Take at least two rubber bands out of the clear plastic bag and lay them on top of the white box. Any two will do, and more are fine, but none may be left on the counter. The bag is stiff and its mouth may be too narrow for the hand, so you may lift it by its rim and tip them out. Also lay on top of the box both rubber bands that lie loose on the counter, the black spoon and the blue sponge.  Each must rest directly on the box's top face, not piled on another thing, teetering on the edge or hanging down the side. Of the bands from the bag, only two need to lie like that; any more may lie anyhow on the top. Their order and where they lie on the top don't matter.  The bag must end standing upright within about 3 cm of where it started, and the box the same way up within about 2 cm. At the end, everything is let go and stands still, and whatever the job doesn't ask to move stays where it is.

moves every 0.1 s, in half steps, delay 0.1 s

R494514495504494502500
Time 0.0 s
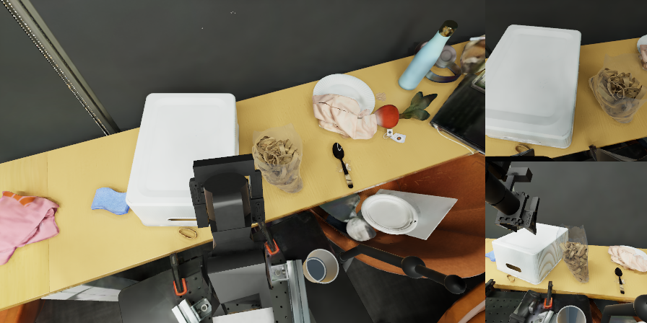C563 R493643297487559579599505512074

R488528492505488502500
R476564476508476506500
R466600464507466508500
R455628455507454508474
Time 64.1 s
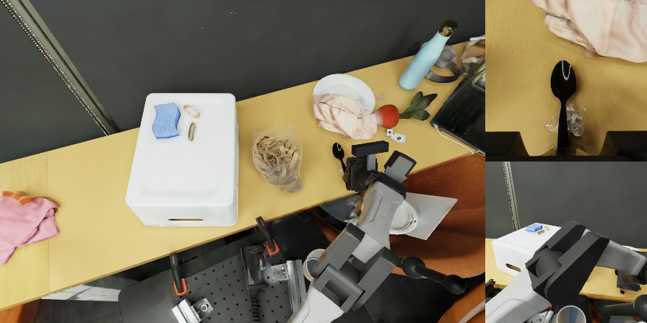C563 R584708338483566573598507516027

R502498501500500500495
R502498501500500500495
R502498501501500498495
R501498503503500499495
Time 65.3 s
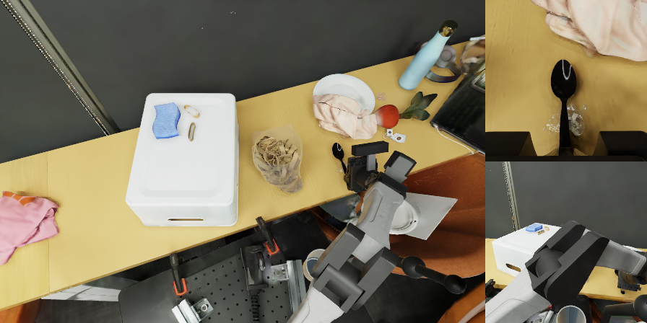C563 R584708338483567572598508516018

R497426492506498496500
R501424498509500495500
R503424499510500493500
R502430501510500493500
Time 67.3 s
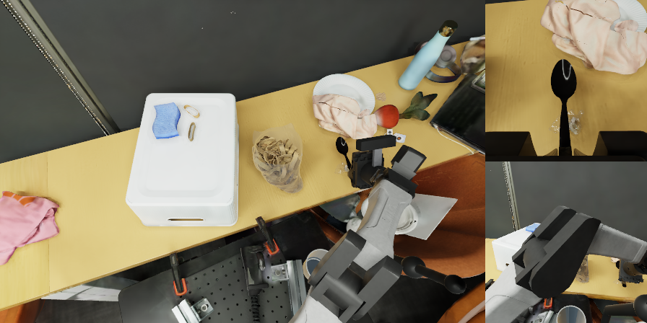C563 R583697336484566574599506516018

R498508499
R500506500
R499506502
R494492499
R487480499
R481464498501502503500
R476450495
R473430496504504502500
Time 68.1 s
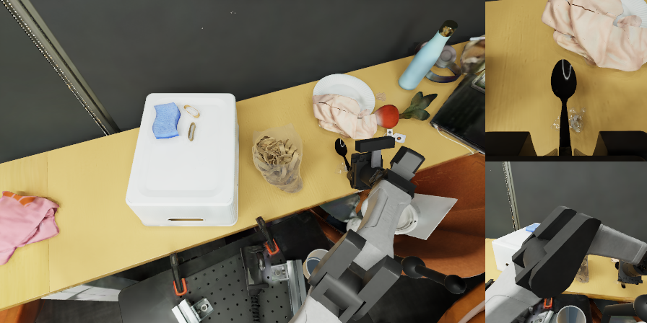C563 R582698335483566573598507516018

R471412502507506499500
R465400504507506499500
R459400503507506499500
R453392501504508500500
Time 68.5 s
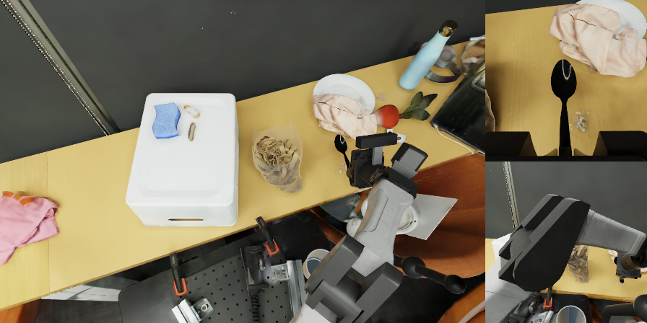C563 R579689334484565574599507515018

R447384496504510502500
R438364496505512502500
R434348496506514501500
R429338496509514500500
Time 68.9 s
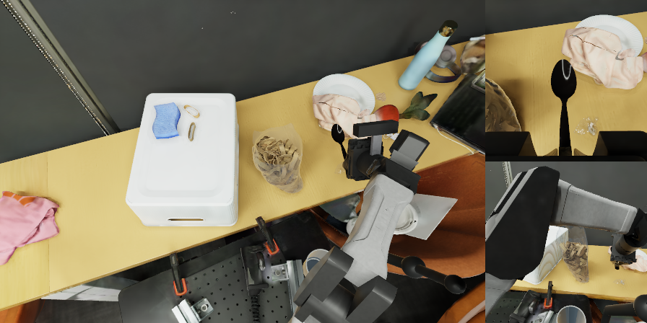C563 R571674333485564575599508512018

R432332500512516499500
R431326501512516497500
R428326498514518498500
R413338498514518498500
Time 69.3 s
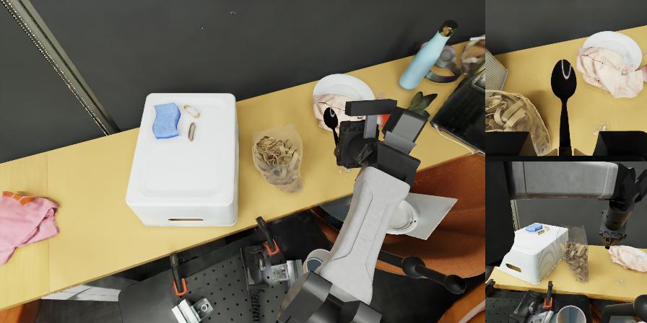C563 R559653332488563576599509508018

R401352496513518500500
R383378497511516501500
R373400499509516500500
R364428499506518501500
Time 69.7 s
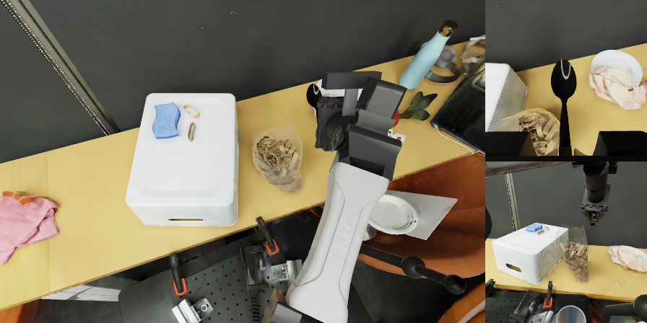C563 R541635333491560579600508506018

R363444501506520501500
R364462499506522501500
R368478501506524501500
R374502506504526502500
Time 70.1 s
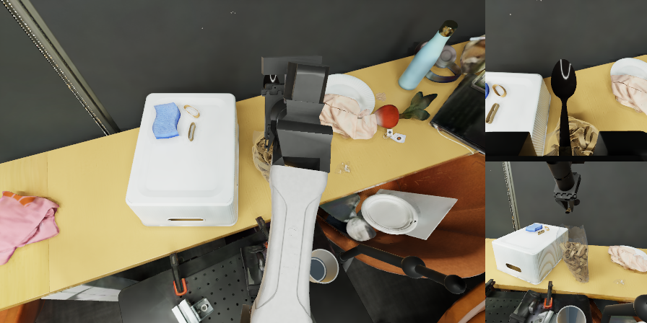C563 R515628335492558581600507505018

R380516511501526503500
R399546520499528502500
R414574533499528502500
R433614540494530504500
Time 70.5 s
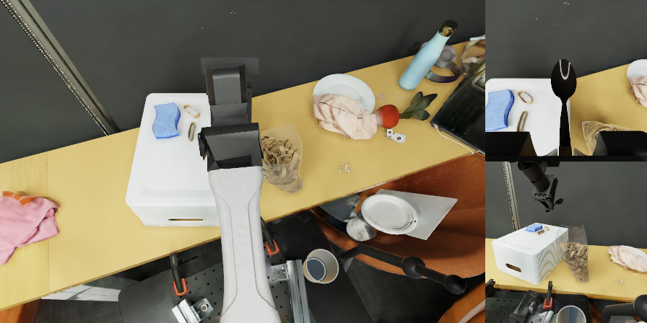C563 R493630338496556583600507500018

R442636544490528502500
R452634537488526501500
R456618533488522501500
R466588526493518501500
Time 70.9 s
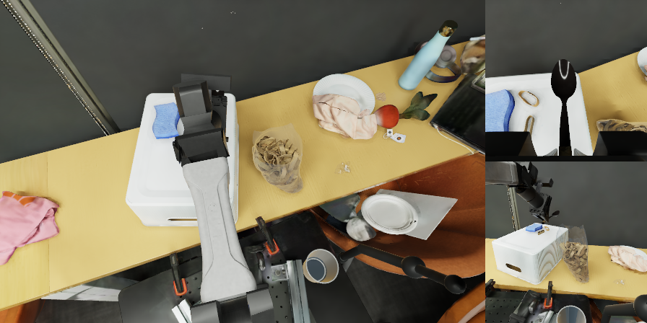C563 R482649345504558581599507490018

R471568524497516503500
R483558514493512501500
R489558506489510499500
R492554503487506499500
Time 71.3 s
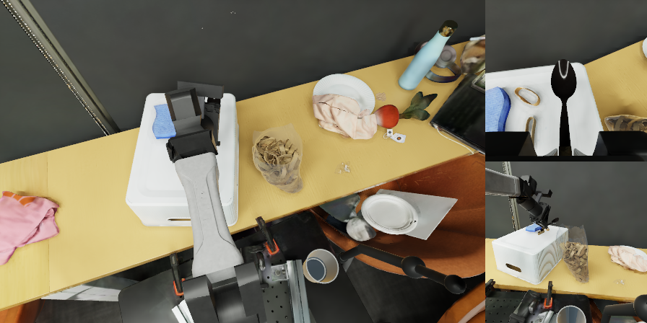C563 R479658348507560579599508485018

R493546501486506498500
R492534503490504498500
R490518508496504500500
R490504508
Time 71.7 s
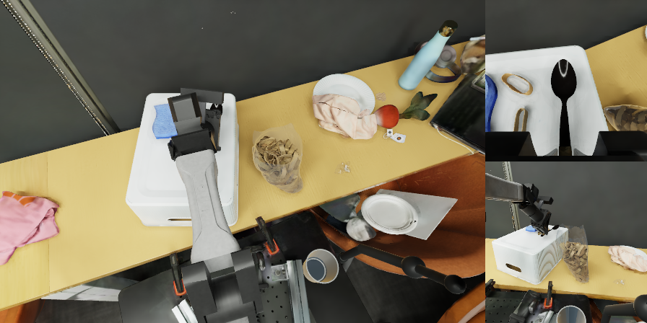C563 R479666347509567574599504484018

R490498508
R490498508
R490500507
R490500507
R490500507
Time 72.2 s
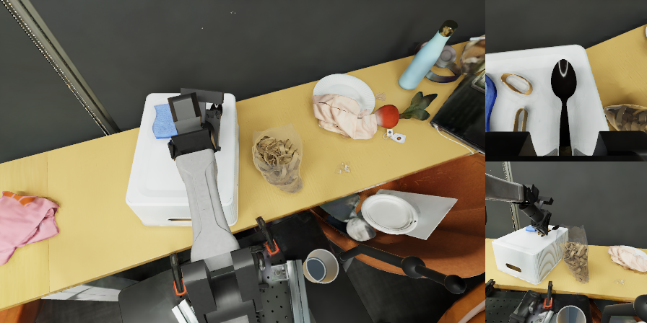C563 R479666347510567574598504483018

R491500505
R492502503
R497502501
hold
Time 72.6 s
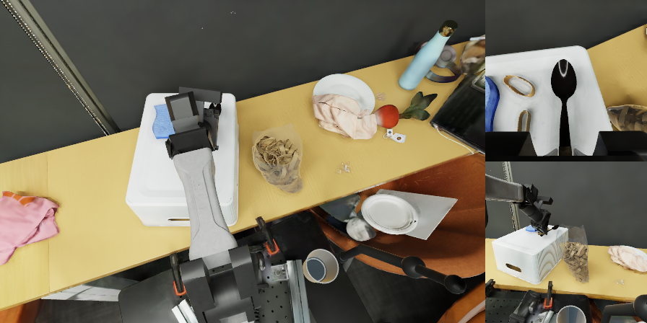C563 R478666348510566574598505482018

hold
R502500501500500500524
R502500501500500500524
R500500500500500500514
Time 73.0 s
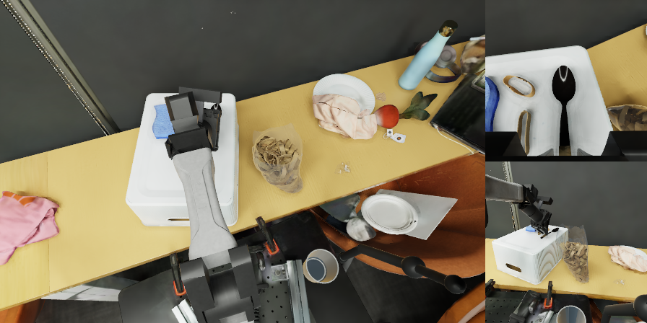C563 R478666348510566574598505482037

hold
hold
hold
hold
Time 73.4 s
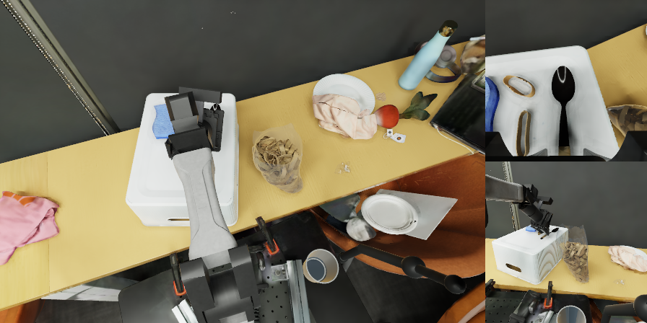C563 R478666348510566574598505482043

R501488498
R500474496
R498456495
R498444495
R495446496
